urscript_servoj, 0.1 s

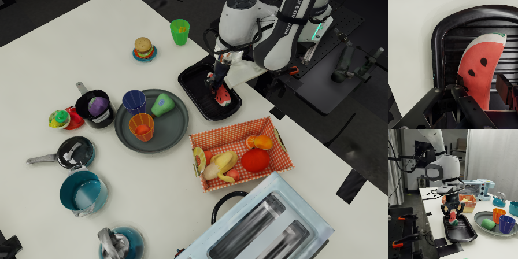R joints 22 20 -13 -151 52 176 60, 416 -11 49, 11 0 -99, 97 -20 10, 46. Camera 849 324 811, -31 -34 -89, -73 68 0
servoj([0.3768, 0.3487, -0.2253, -2.6372, 0.9051, 3.0664, 1.0412])
rq_move(122)

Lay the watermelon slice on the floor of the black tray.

servoj([0.3169, 0.3564, -0.1659, -2.6242, 0.9535, 3.0788, 0.9818])
rq_move(238)
